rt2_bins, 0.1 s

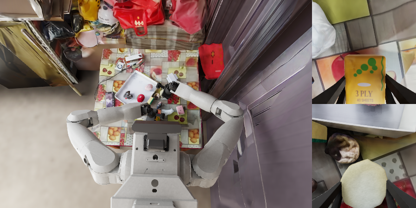R 575 -60 39, 12 32 -94, 93 -37 -1, 60. L 362 9 42, -9 -33 -94, -97 23 1, 51. Camera 21 -1 1416, 32 1 -95, 2 -100 0

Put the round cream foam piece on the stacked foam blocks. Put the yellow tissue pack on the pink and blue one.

0 128 128 135 128 128 128 120 128 128 136 128 128 128 157
